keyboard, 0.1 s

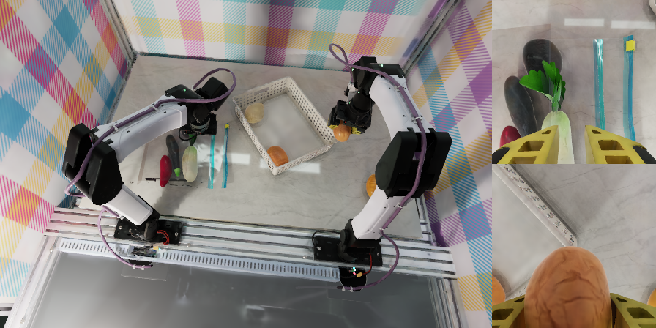R 321 712 507, -4 99 9, 97 7 -24, 50. L -130 713 505, -13 89 44, 99 15 0, 18. Camera 860, 2 88 47, 100 -2 0

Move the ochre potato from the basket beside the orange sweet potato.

R> d22 f7 s2 e1 l1 x42
